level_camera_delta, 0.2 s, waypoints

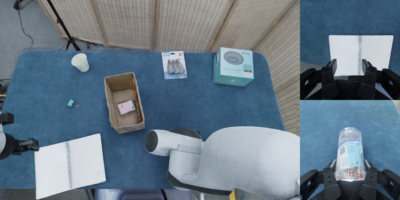R 239 837 86, 68 73 1, 2 0 -100, 49. L -403 635 56, 0 100 0, 97 0 24, 50. Camera 863, 2 94 35, 100 -2 0

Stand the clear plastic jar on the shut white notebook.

R489480498500500510460 L500500500500500500499
